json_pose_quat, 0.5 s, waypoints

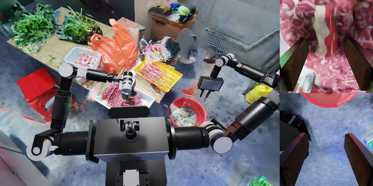R 336 -531 92, -26 5 -97, -17 -98 0, 36. L 378 22 58, 7 3 -100, -91 41 -5, 36. Camera -184 -32 1048, 51 -2 -86, -5 -100 0
{"right": {"position": [0.336, -0.531, 0.092], "rotation": [0.013, -0.988, 0.086, 0.131], "gripper": 0.036}, "left": {"position": [0.378, 0.022, 0.058], "rotation": [0.036, -0.545, 0.838, -0.007], "gripper": 0.036}}

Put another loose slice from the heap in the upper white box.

{"left": {"position": [0.378, 0.022, 0.049], "rotation": [0.036, -0.546, 0.837, -0.007]}}
